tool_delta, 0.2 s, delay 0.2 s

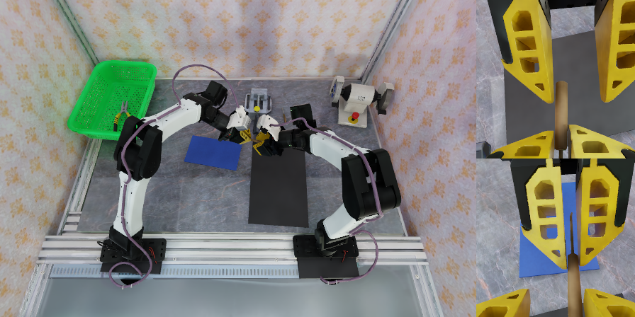R 62 793 511, -81 54 23, 29 2 96, 31. L 28 795 533, 82 54 -22, -29 6 -95, 6. Camera 928, -1 87 49, 100 1 0

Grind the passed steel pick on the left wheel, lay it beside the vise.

R496509506498499502501 L500500500500500500494
